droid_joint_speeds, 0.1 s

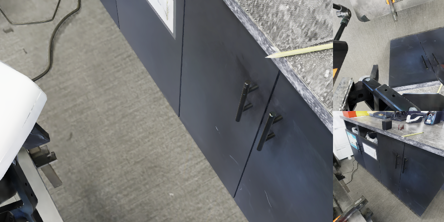R joints -10 -48 -4 -157 -6 125 2, 353 -97 294, 22 -8 -97, 23 97 -3, 84. Camera 374 -264 691, 22 42 -88, 88 -47 0

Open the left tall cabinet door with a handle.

[-0.10, 0.63, 0.55, -0.12, -0.25, 0.86, 0.48, 0.00]
